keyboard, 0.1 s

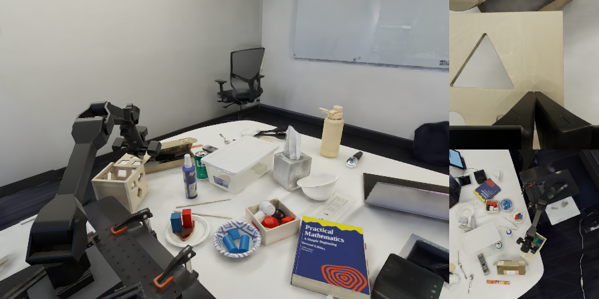R -364 499 971, -1 89 45, 99 8 -14, 0. Camera 644, -1 44 90, 100 3 0

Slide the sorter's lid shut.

> r1 s2
